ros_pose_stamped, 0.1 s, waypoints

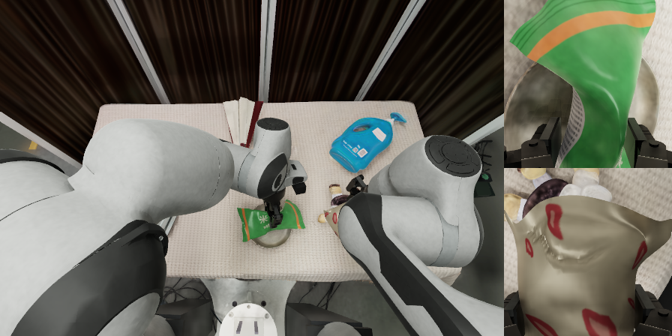R 327 -275 196, 1 0 -100, -87 -50 0, 63. L 343 -65 49, -41 -5 -91, -87 -26 41, 43. Camera 161 -16 842, 39 1 -92, 4 -100 0
right_pose: {position: {x: 0.3274, y: -0.2748, z: 0.1962}, orientation: {x: -0.865, y: 0.501, z: -0.003, w: 0.001}}
right_gripper: {position: 0.0631}
left_pose: {position: {x: 0.3427, y: -0.0652, z: 0.0494}, orientation: {x: 0.780, y: -0.589, z: -0.153, w: 0.147}}
left_gripper: {position: 0.0432}

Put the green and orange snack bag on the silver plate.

right_pose: {position: {x: 0.3272, y: -0.2744, z: 0.1964}, orientation: {x: -0.865, y: 0.501, z: 0.001, w: 0.003}}
right_gripper: {position: 0.0450}
left_pose: {position: {x: 0.3413, y: -0.0640, z: 0.0485}, orientation: {x: 0.779, y: -0.589, z: -0.154, w: 0.148}}
left_gripper: {position: 0.0661}
